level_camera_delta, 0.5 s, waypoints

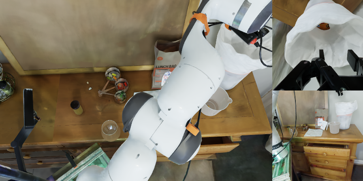R 429 686 602, 27 93 24, -58 -4 81, 45. Camera 1871, 0 89 45, 100 0 0

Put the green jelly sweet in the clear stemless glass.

R504507502500500500501
